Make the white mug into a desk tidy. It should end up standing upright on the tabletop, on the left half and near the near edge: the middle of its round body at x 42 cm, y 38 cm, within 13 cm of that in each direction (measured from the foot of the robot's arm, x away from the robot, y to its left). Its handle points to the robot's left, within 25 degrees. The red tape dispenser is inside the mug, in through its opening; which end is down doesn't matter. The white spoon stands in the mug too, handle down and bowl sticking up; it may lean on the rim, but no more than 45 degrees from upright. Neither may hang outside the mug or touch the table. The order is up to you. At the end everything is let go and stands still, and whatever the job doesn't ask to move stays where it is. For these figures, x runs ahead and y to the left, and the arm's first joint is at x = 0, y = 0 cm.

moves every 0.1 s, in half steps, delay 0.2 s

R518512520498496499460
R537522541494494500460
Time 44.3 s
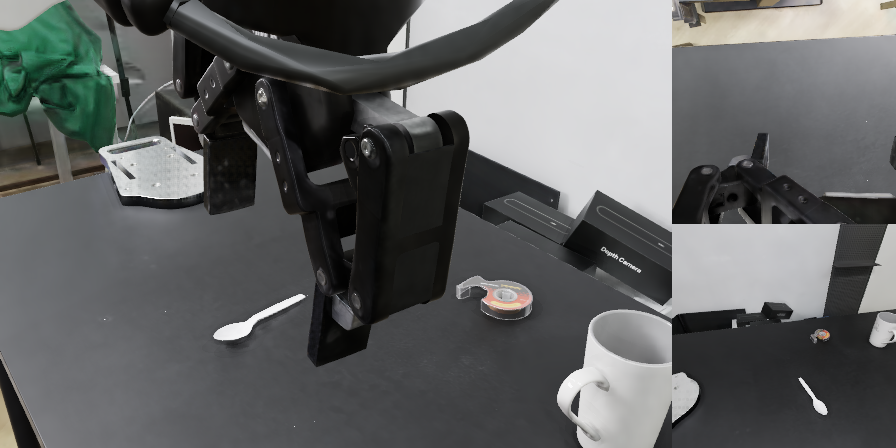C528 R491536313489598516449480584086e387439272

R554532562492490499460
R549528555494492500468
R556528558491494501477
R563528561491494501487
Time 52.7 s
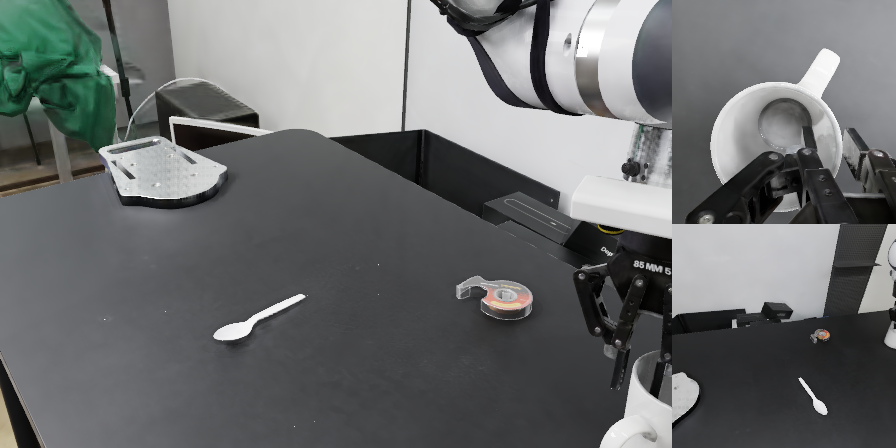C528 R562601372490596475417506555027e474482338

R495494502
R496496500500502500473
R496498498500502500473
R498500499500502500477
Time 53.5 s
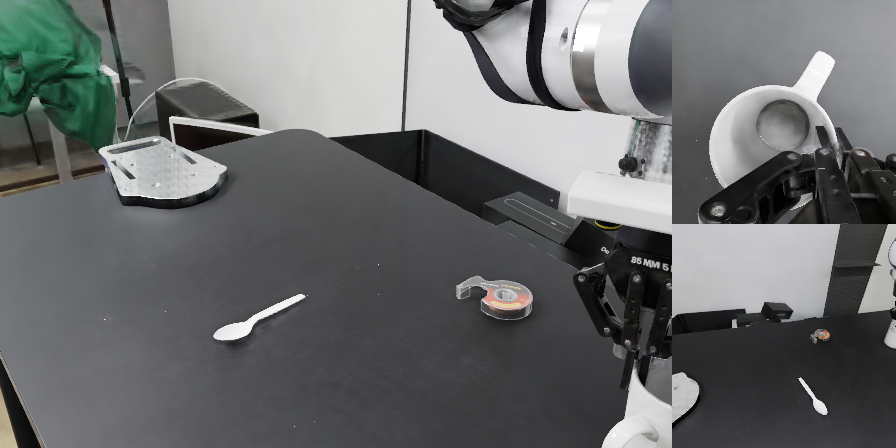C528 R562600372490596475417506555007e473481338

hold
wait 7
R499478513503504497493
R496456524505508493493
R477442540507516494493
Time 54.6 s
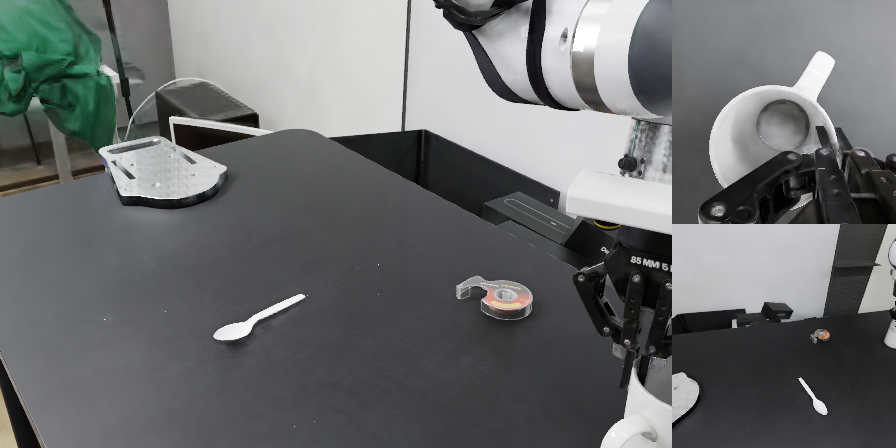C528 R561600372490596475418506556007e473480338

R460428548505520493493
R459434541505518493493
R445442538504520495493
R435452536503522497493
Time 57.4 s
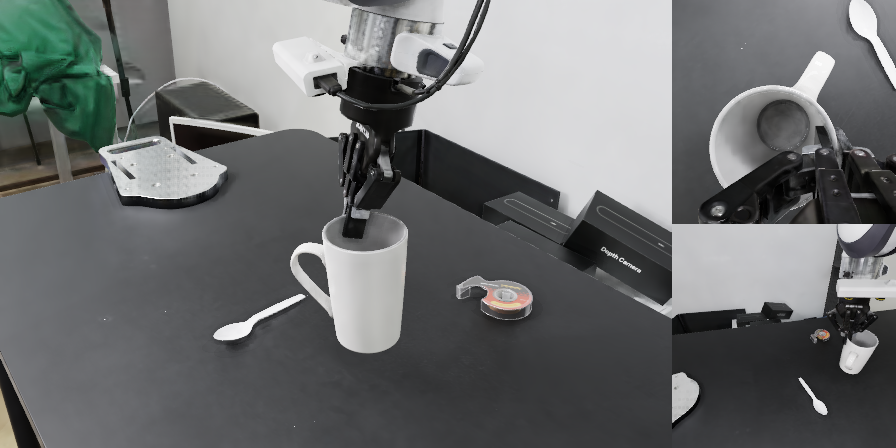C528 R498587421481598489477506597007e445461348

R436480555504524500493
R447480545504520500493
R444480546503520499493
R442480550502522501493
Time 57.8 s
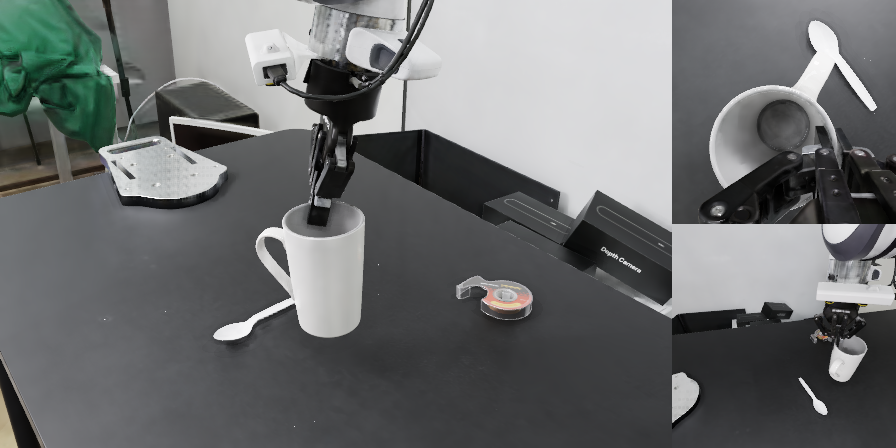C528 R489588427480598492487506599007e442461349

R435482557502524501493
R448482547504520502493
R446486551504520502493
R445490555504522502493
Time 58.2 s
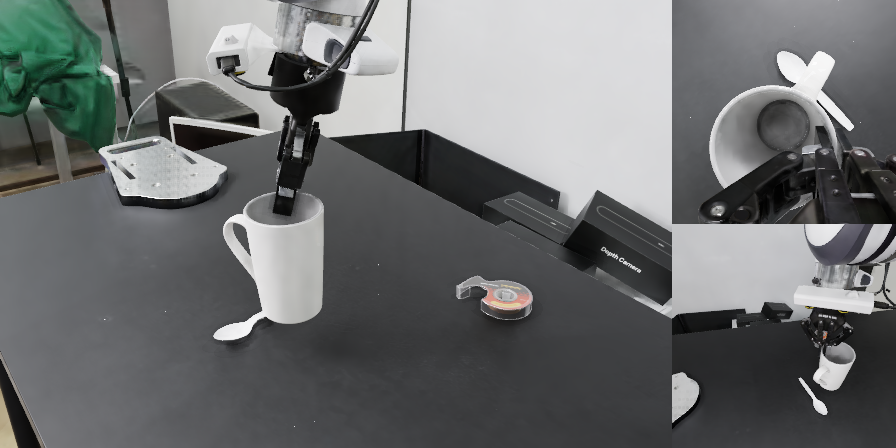C528 R479588435478597494499506600007e438461351

R438494561502524501493
R450494553502520501493
R448500556502520501493
R446504562501522503493
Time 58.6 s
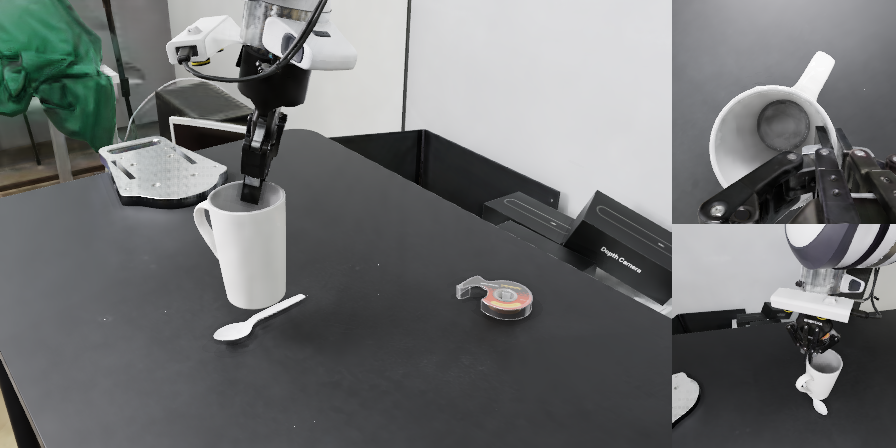C528 R469588441477597497510506599007e435461353

R441508569501524503493
R455506561501518503493
R455510566504520502493
R454512569503522503493
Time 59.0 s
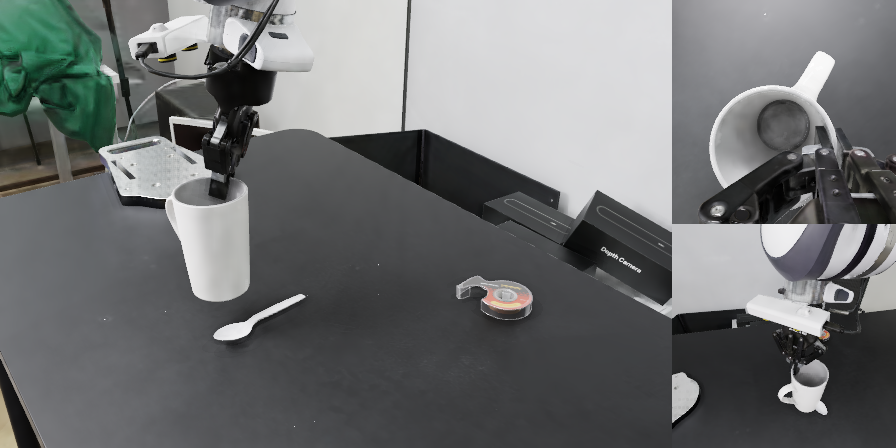C528 R460589446476597498520507598007e432462355

R454512569503522503493
R456516568503518503493
R463518563503516503493
R472518556503512503493
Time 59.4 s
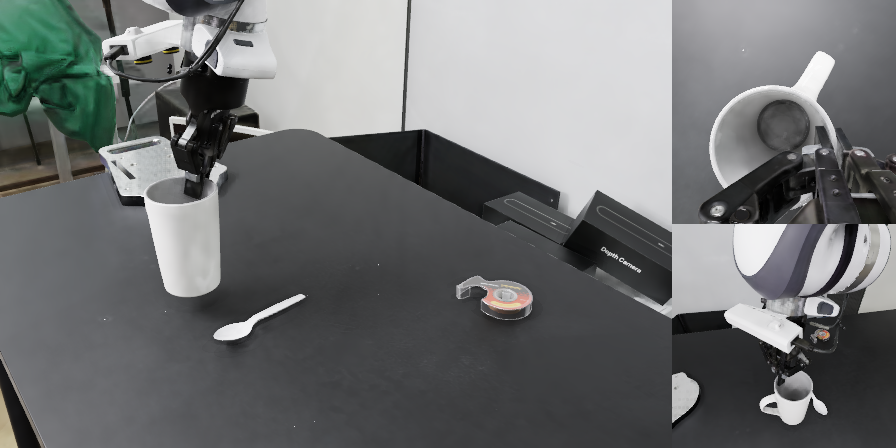C528 R451593453475597501531507595007e430465358

R484512548502510501493
R491510542502508501493
R495508539504506502493
R495508537
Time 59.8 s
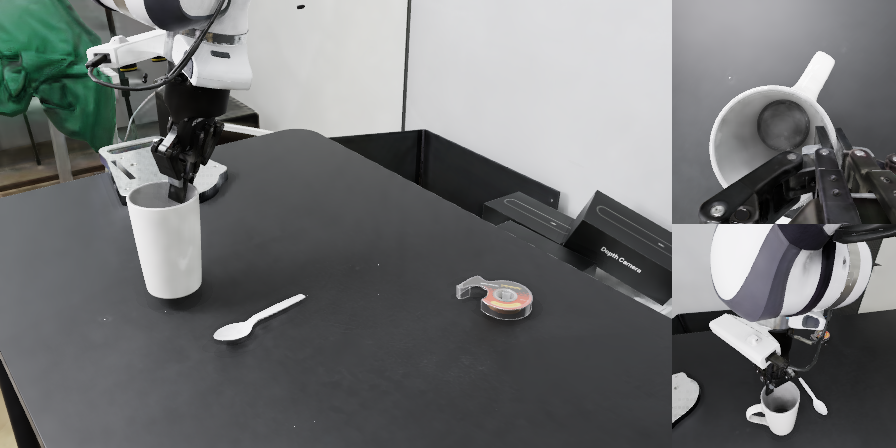C528 R448596456475597502536508593007e429468360

R496508535
R497510533
R498510532
R498510532
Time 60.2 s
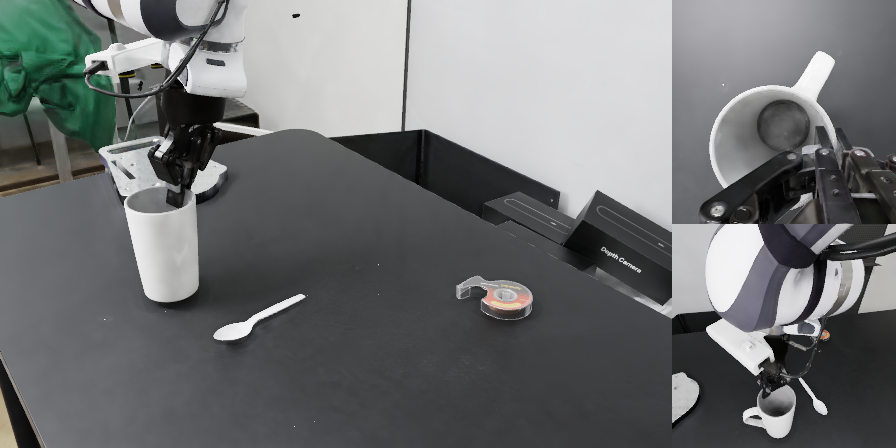C528 R447599457475597502537507593007e428470361

R500504530
R501498529
R502496527
R500496526
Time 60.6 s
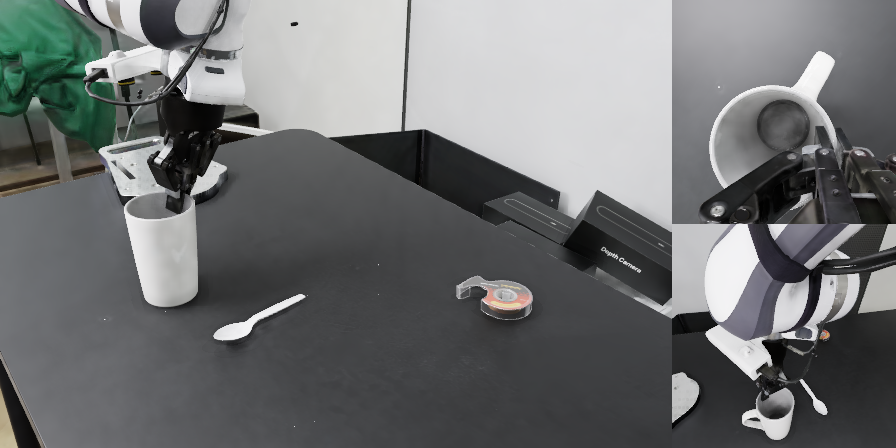C528 R446600458475597503537507593007e428471362

R500496526
R500496526
R501496522
R502496516
R503498508
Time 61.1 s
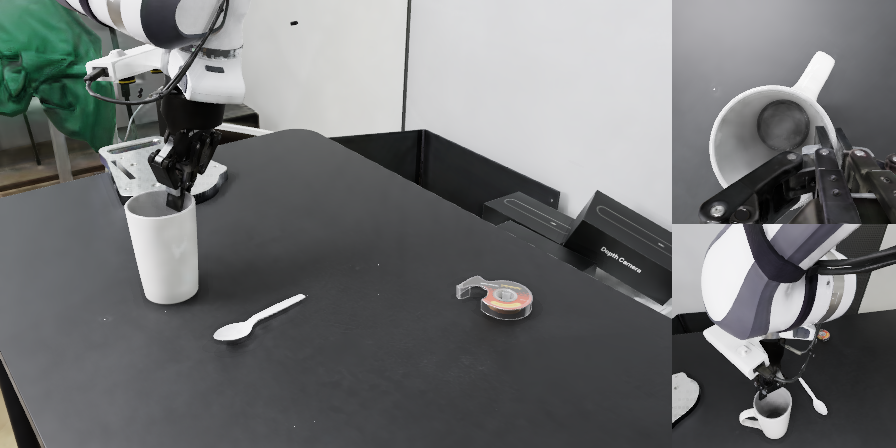C528 R446600460475597504537506593007e428472363

hold
R502498496
R499498493
R496498494
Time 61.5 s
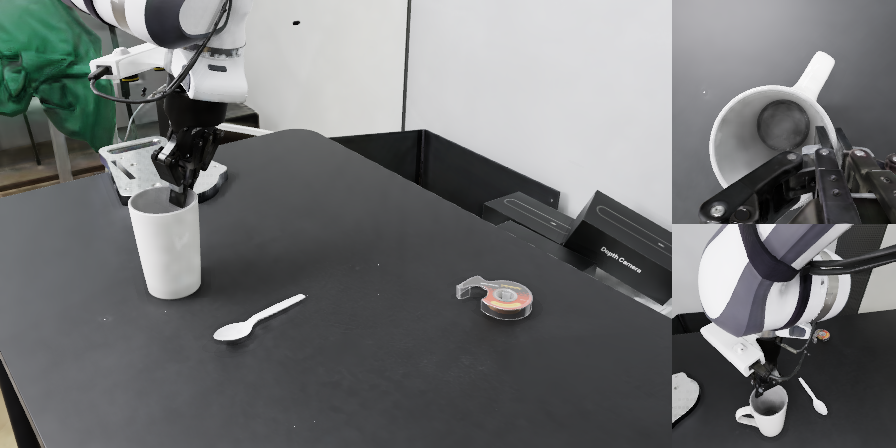C528 R447600462474597505538505593007e429473363

R496498494
R496498494
R498496495
R500496496
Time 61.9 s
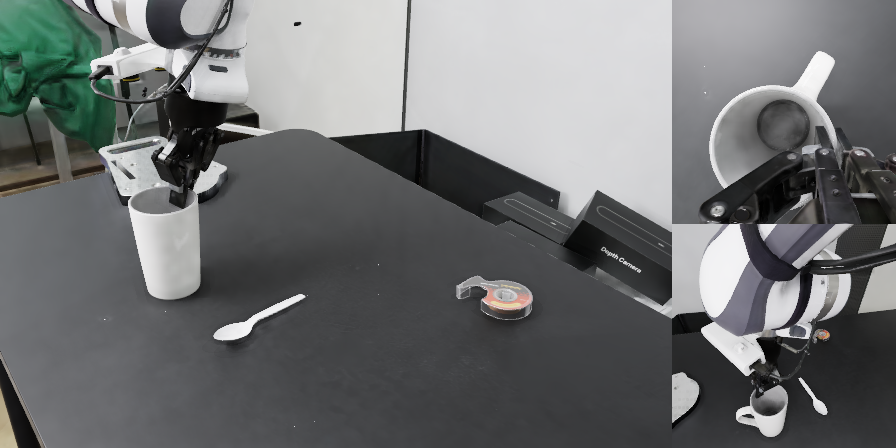C528 R446600461474596504537506593007e429473363

R501496498
R501496498
R501496498500500500528
R501496498500500500528
R501496498500500500527
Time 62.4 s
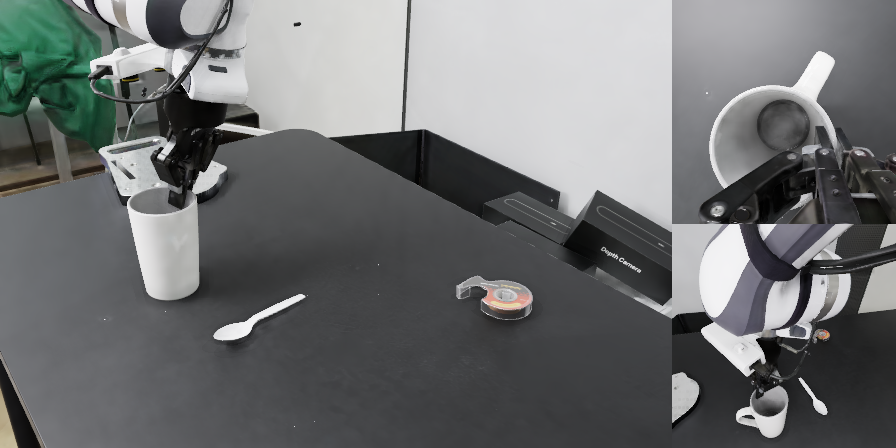C528 R446600461474596504537506593013e429473363

R500500496498502499517
R500506494498502499508
R502508494
R502508494
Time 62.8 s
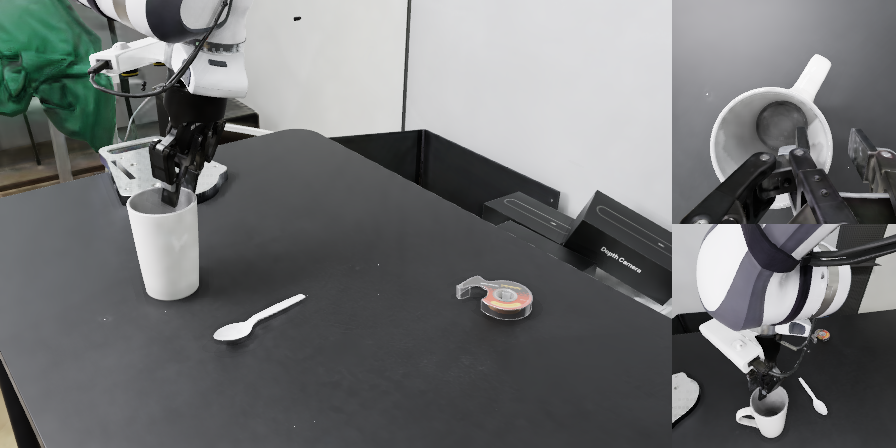C528 R446599462473596504537506593035e429473363

R502508494
R502508494
R502506496
R501504498
hold
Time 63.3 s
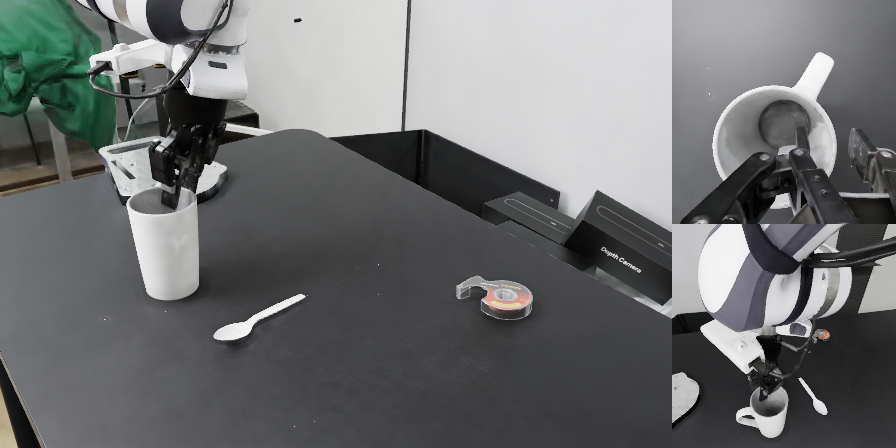C528 R446599461473596504538507592035e429473363

hold
hold
hold
hold
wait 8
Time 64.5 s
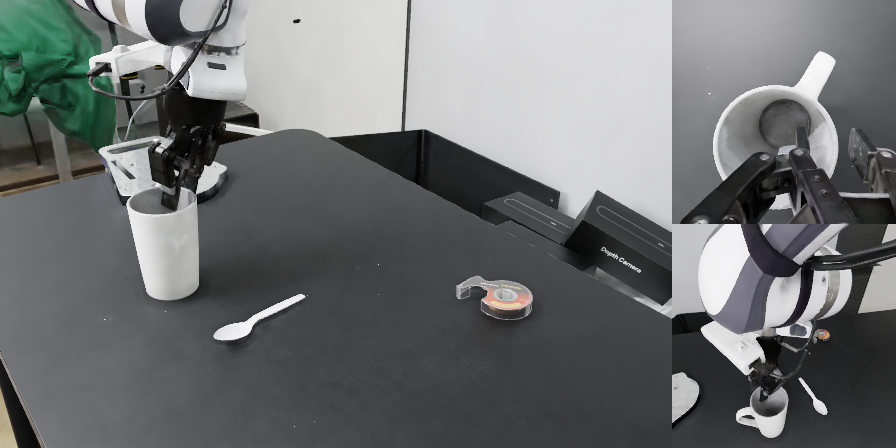C528 R446599461474596504538507592035e429472363

R500480500
R500458500
R502438501
R503422499
R519422491498500499500
R534428482496502498500
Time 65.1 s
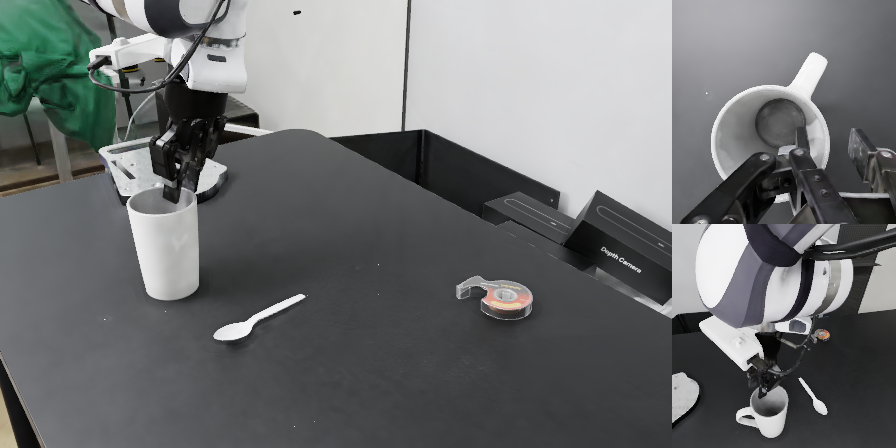C528 R447594463475597506539504592035e429470361

R558446475495504496500
R576462469493506495500
R576476469493506495500
R580484470493508497540
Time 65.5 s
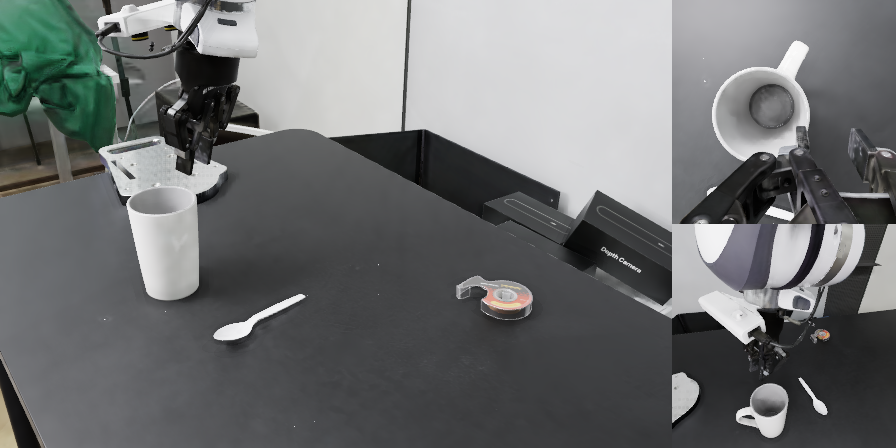C528 R457587462479598507542503591035e429467359

R583488474495508496540
R587490478495508496540
R567490485496506498534
R569496490497506497525
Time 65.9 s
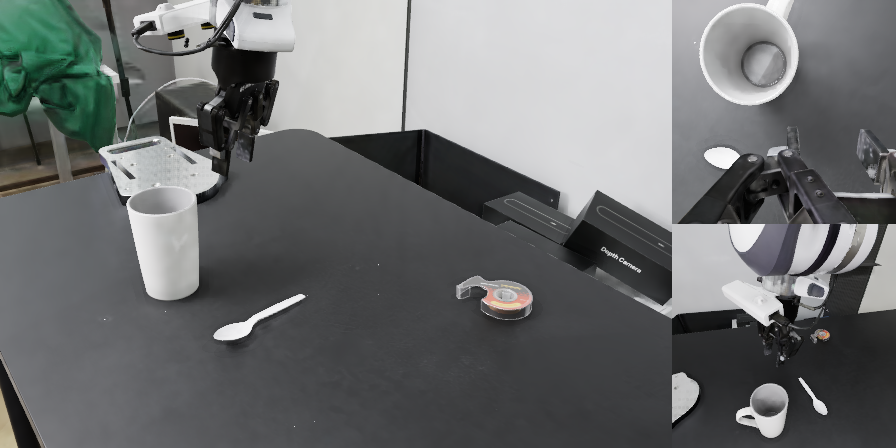C528 R468586458483598506546502589057e432467358

R575502492497506497516
R586508492496508494507
R572510498497506497500
R576518499498506495500
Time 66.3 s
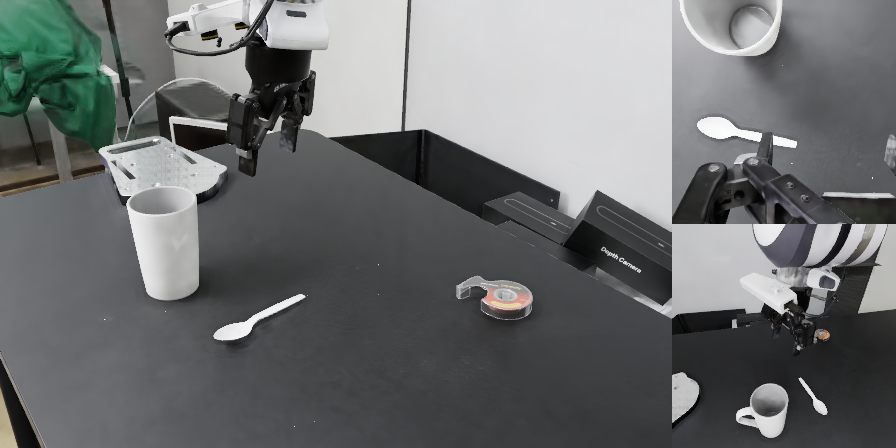C528 R481586455487599507550501586082e435468358

R580522501498506495500
R591524501499508493500
R576522504498506495500
R581526504499506493500
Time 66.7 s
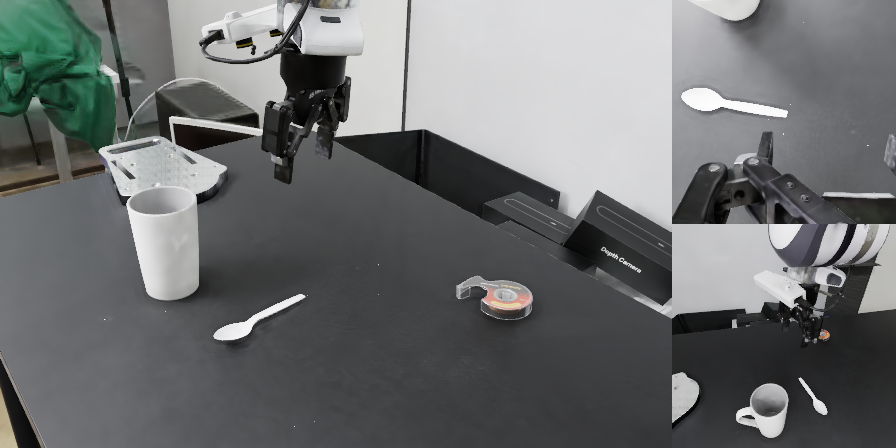C528 R490588453490599507554500584082e438470359

R583530504499506493500
R592534504499508491500
R576530506500506494500
R580534505500506494500
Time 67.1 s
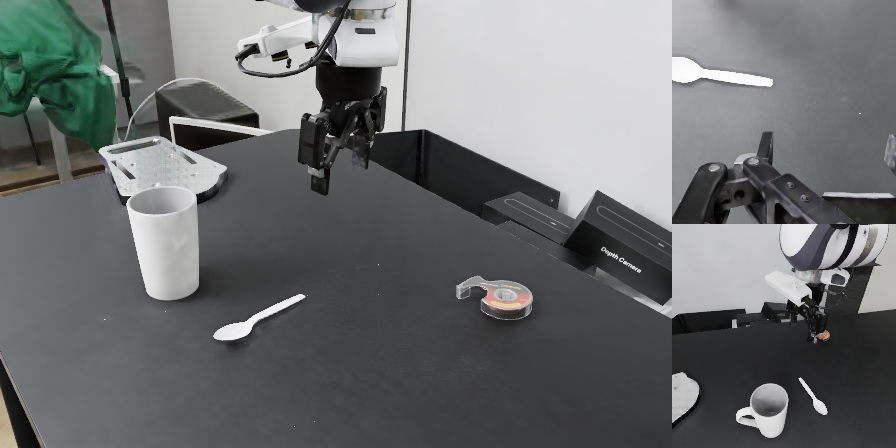C528 R502591452494600506557498582082e441474360

R582536506501508492500
R592542504501508492500
R576536506500506494500
R578542505500506494500
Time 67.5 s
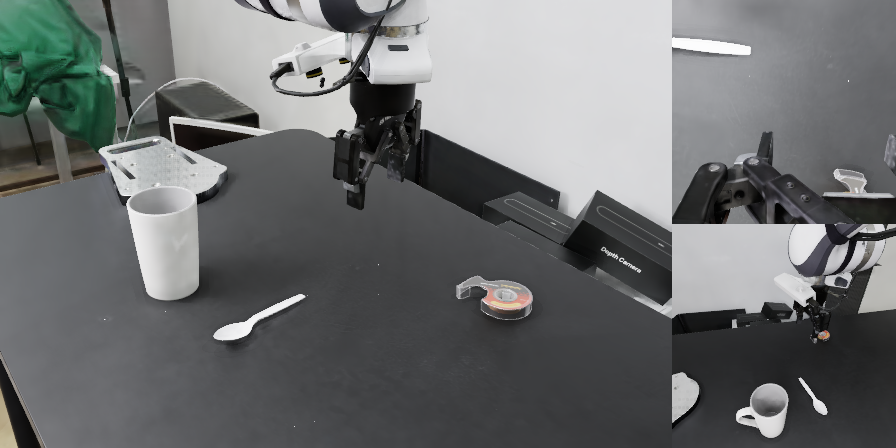C528 R514595450498600507561495579082e446481361

R580546505501508492500
R585550505502508490500
R573546507503506493500
R567544506502506494500
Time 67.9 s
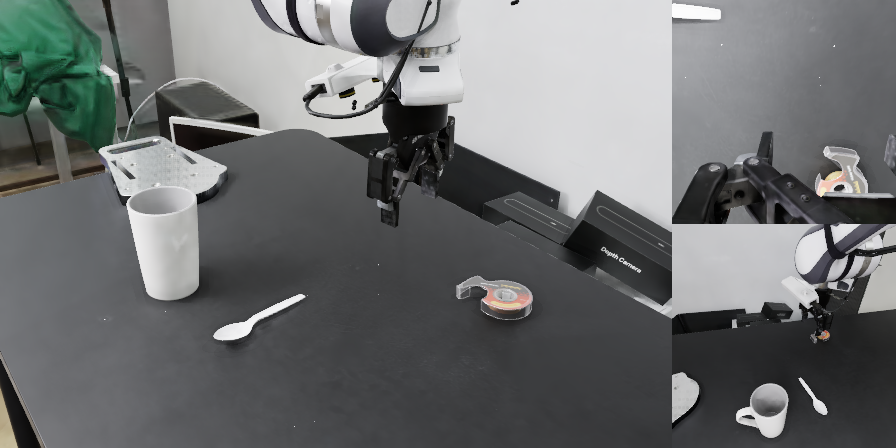C528 R525601449503600508564493576082e449487362

R557540509502506494500
R553536509502506496500
R546532509
R540528508502502496500
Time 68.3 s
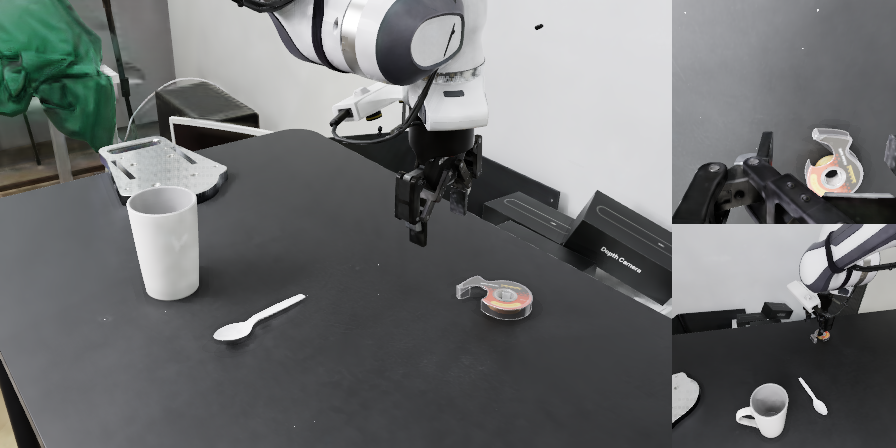C528 R531605448505600508566490574082e452493362

R534526508
R530522506501502498500
R527520507
R526520505
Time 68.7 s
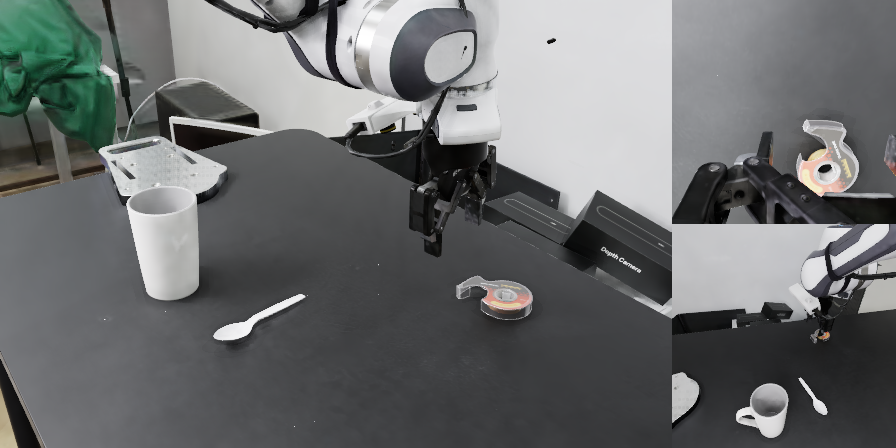C528 R535609448507599508567489573082e454498362

R527520503501502498500
R523516503
R518512503
R513510505
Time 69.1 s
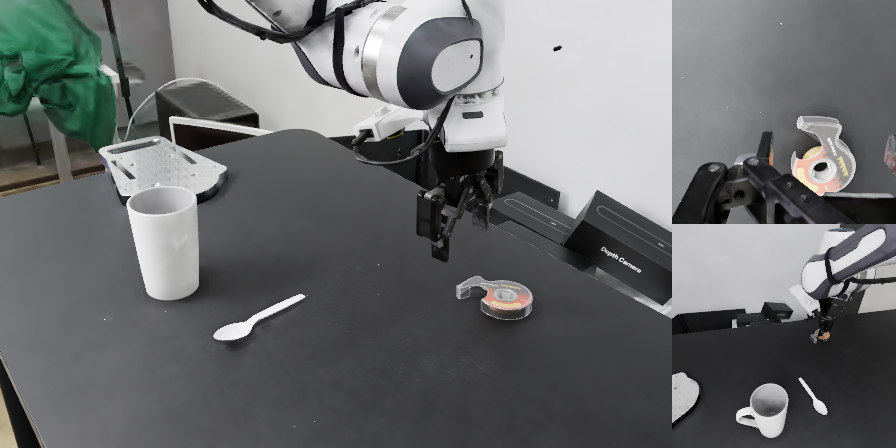C528 R538610448508599508568488573082e455500362

R511508505
R510508502
R508508501
R504506500
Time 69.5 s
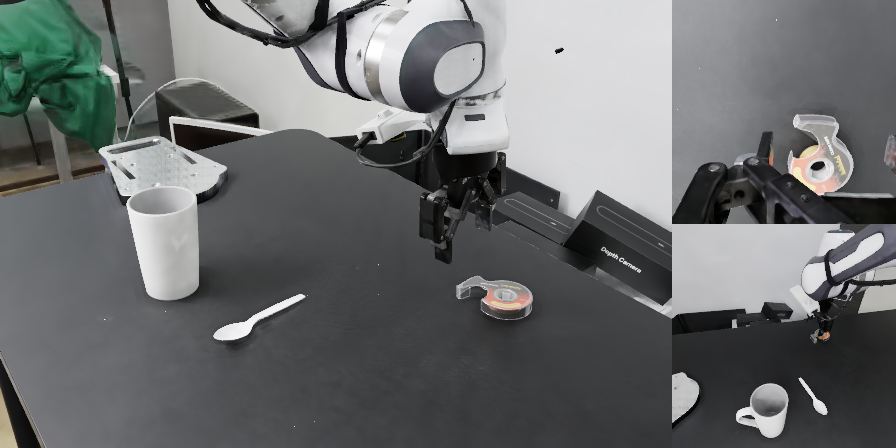C528 R539611448509599509568487573082e456502362

hold
R495500502
R493498501
R494496500
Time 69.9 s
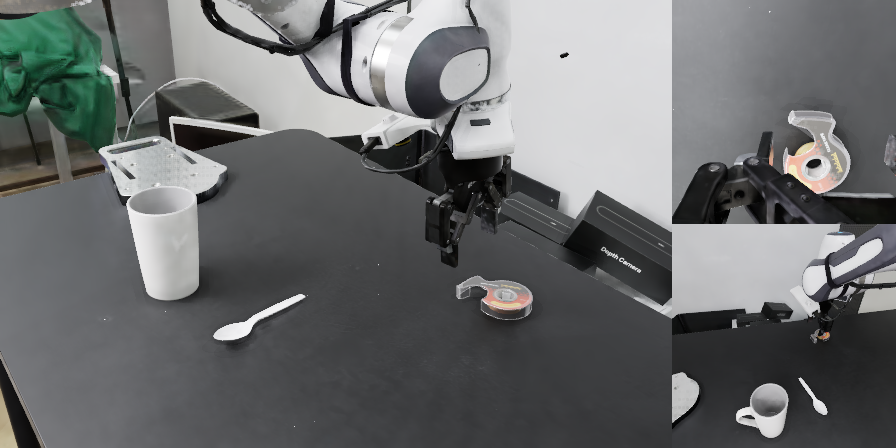C528 R540612449509599509568487573082e457504362

R494498498
R497498497
R497500497
hold
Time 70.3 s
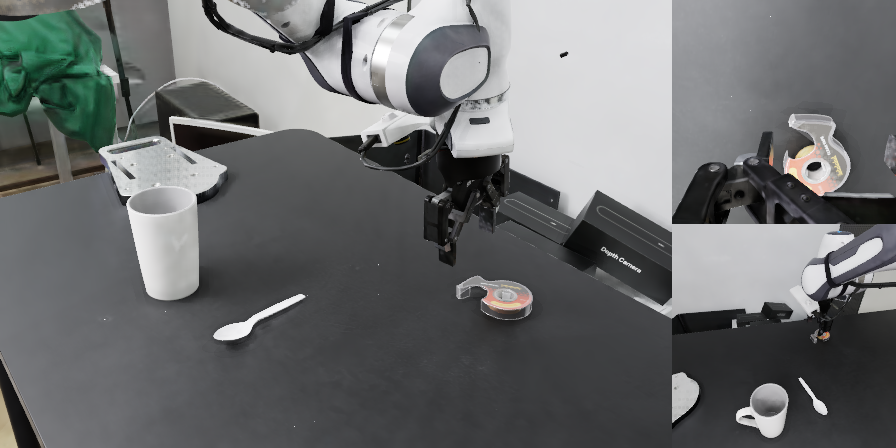C528 R539612449508599509568488573082e457504362

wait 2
R503516499
R504534500500502500500
R506534502
R508540506
R510540508
R511534511
R511532511
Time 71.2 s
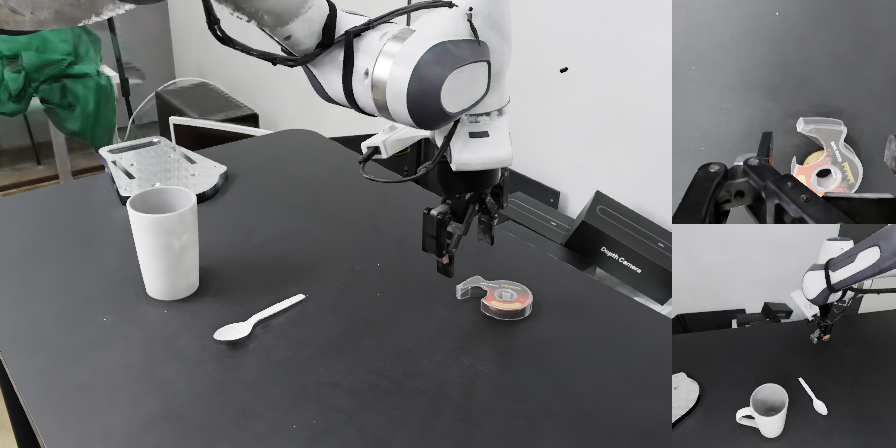C528 R539617448507599508569489572082e458508362

R511528511
R509524510
R507522509
R507522509
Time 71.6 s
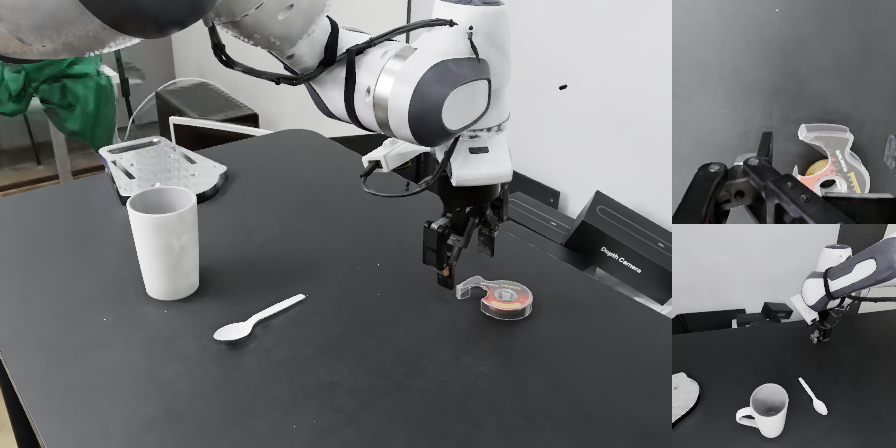C528 R540621448508599508569489572082e458512361

R505516509
R505518509
R505518509
R505514509
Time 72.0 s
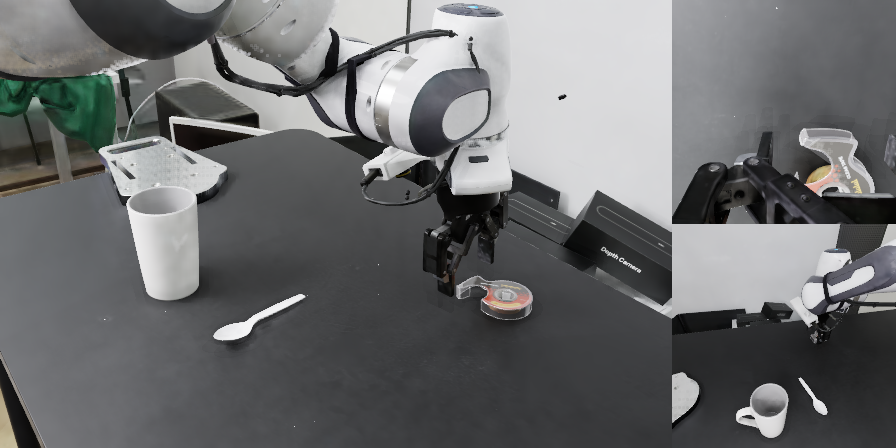C528 R540623448508599508569489572082e459514361

R505510509
R505508509
R505506509
R503504508
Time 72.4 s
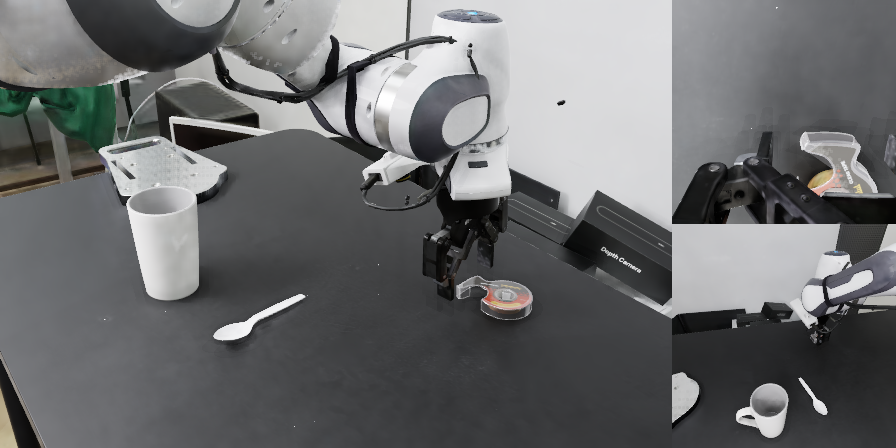C528 R540624448508599508569489572082e459515361

R504504506
R502504505
R503504503
hold
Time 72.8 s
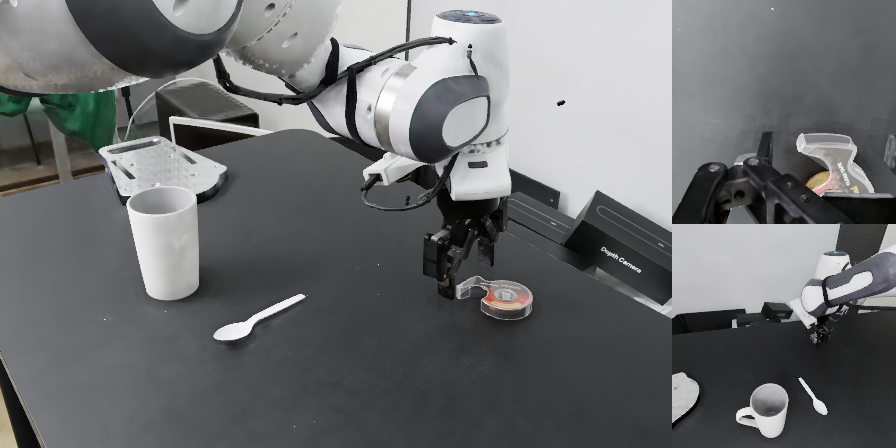C528 R540624449508599509568488572082e459516361

hold
hold
R501498498500502500460
R499498497500502500460
